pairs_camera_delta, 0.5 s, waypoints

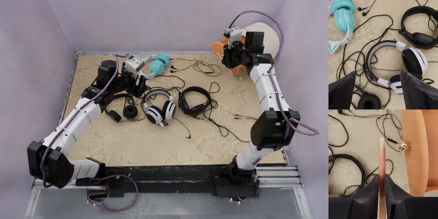R 275 -225 913, -33 -37 87, 89 -43 16, 8. L -98 -115 857, 63 -36 69, 72 61 -33, 63. Camera 954, 0 -48 -88

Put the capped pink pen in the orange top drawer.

R: position x=+75 y=-54 z=-40 rotation rx=+6.5 ry=+1.8 rz=+3.1 grip=-8 | L: position x=+0 y=+0 z=+0 rotation rx=-0.1 ry=+0.0 rz=+0.0 grip=-1
